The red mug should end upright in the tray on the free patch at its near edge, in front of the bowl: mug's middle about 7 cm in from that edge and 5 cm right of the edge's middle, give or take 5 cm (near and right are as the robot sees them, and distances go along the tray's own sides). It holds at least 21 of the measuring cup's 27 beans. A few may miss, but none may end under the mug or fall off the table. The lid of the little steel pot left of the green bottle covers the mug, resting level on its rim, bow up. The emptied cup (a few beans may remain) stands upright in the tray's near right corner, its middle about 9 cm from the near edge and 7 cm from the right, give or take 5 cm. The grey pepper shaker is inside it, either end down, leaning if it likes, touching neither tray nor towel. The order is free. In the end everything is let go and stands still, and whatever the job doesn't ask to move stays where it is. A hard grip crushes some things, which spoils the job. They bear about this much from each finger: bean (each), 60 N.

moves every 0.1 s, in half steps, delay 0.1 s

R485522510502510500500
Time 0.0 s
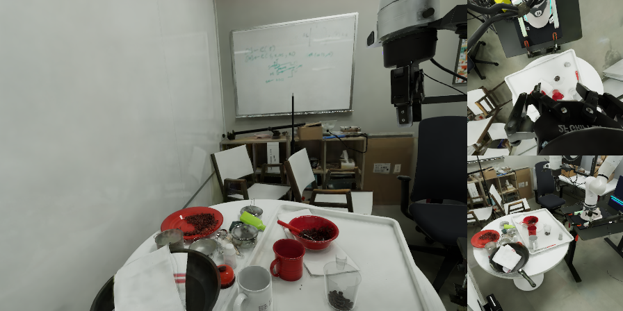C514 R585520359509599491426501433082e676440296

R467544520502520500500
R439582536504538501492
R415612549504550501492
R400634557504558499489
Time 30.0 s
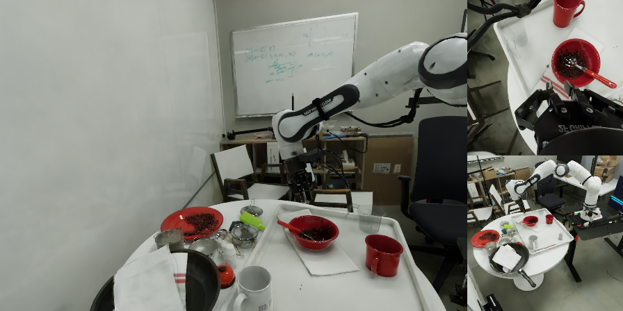C514 R561599445520595475424499435032e623494378

R347504451527498522495e453468459
R349508454527498522500
R350512460528498520500
R353518466530498520500
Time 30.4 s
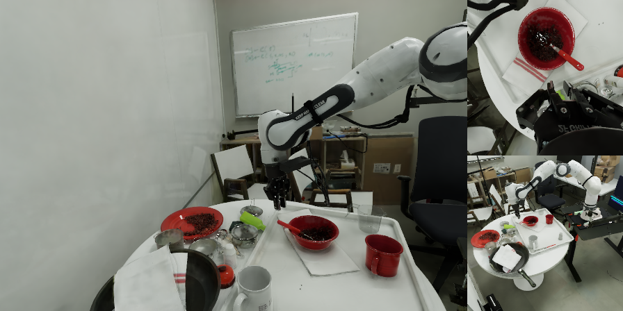C514 R531601437505599491425497434027e616492373

R358524473530498518500
R360532477530498518500
R385534487524498513500
R407530498521500511500
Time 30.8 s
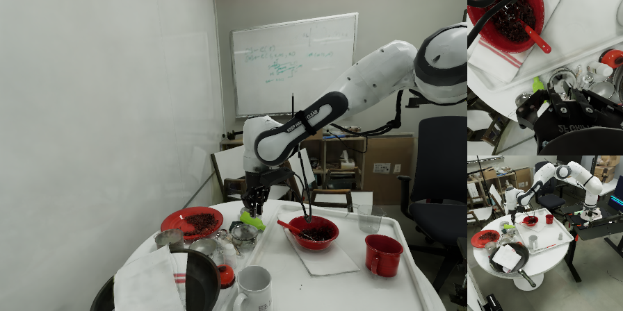C514 R512603431495600503426498432027e609493369

R444520513515500506500
R471512520510500501500
R489506525508500499500
R495502524506502499500
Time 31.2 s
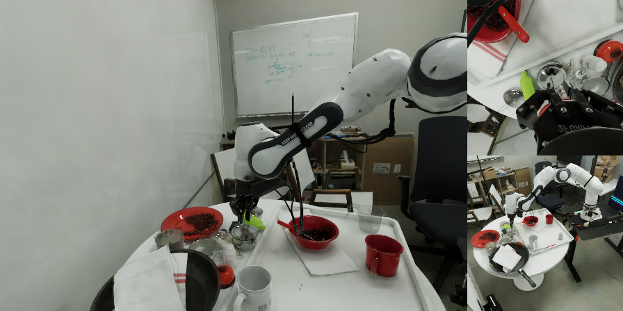C514 R503606429490599508427498432027e605497366

R495502520506500499500
R496504518
R494506513
R495506507
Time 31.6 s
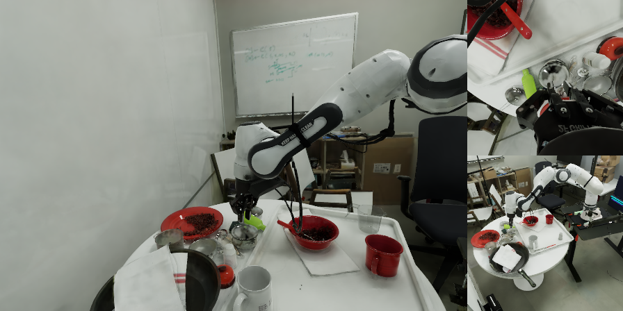C514 R503606431490599510426499432027e605498366

R496504503
hold
hold
R504498501
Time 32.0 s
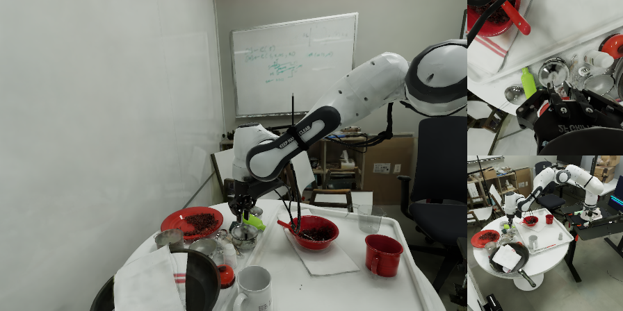C514 R502606431490599511427500432027e604499366

R504498499
R504498499
R504498497
R504498497
R504498497
R504498497
R506520503
R507540509
R505552509
R501558510
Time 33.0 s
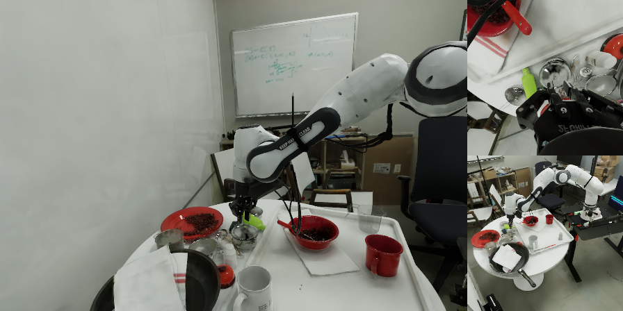C514 R504610432492599511426501432027e603501366

R492546511
R484534514
R482518514
R482508512
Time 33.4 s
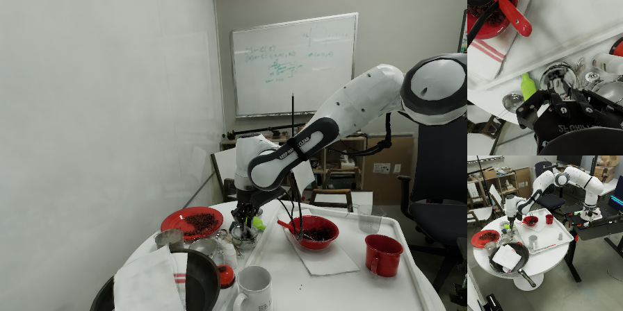C514 R505615432492599510426501433027e603505367

R485504508502498502493
R487502504502498502493
R490502503502498502492
R492502501
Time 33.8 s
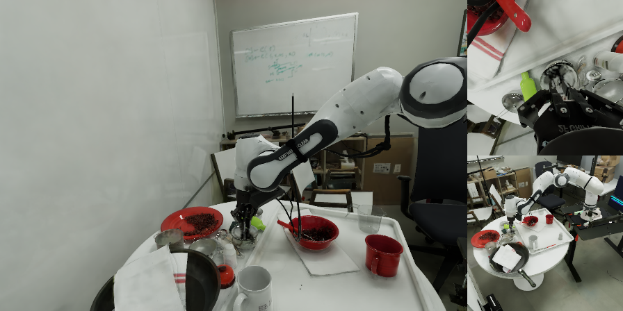C514 R504615433492599510426501433019e603506367

R492502501502498502495
R494502501
R496502501500498502484
R498502502500498502486
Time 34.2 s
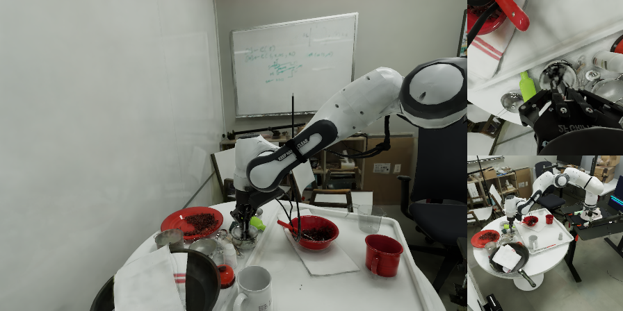C514 R503615433491599510426501433011e602506366

R498502502500500500489
hold
hold
hold
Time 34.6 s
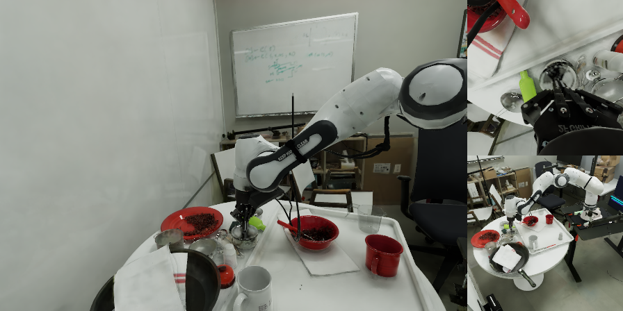C514 R503615433491599510426501432002e602507366

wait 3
R502474498
R502446498
R513398494500504500497
R524354487498506500497
